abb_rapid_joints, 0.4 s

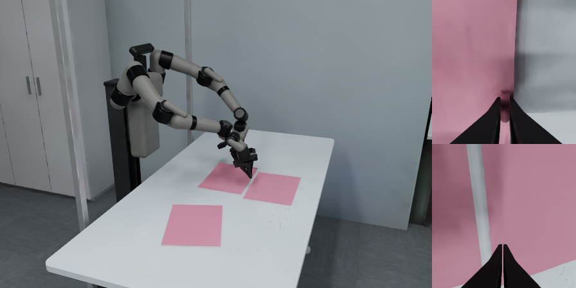R joints -53 20 -64 -73 -15 41 -49, 579 -97 56, 32 0 -95, 95 -1 32, 1. L joints -73 11 -99 -49 -39 -44 -31, 463 101 23, 1 2 -100, 1 100 2, 8. Camera 996 -1719 819, -32 88 -34, 94 34 0
T_ROB_R: MoveAbsJ [-53.2,20.2,-63.9,-72.9,-15.0,40.7,-48.8], vmax, fine, tool0;
T_ROB_R: g_MoveTo 1.3;
T_ROB_L: MoveAbsJ [-72.7,11.4,-99.5,-48.9,-38.6,-44.5,-31.5], vmax, fine, tool0;
T_ROB_L: g_MoveTo 8.3;

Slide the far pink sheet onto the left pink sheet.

T_ROB_R: MoveAbsJ [-54.7,10.6,-58.4,-53.6,-20.3,29.4,-63.3], vmax, fine, tool0;
T_ROB_R: g_MoveTo 29.8;
T_ROB_L: g_MoveTo 0.0;
